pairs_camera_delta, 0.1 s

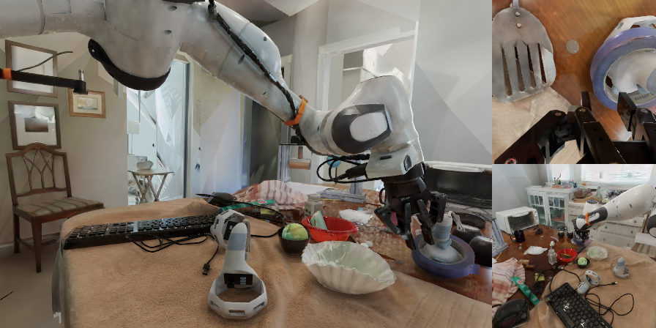R 362 161 518, 31 95 9, 95 -31 -6, 34. Camera 267, 3 -100 -9

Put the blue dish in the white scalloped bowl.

position x=+7 y=+7 z=+5 rotation rx=+0.2 ry=-0.1 rz=-0.1 grip=+1
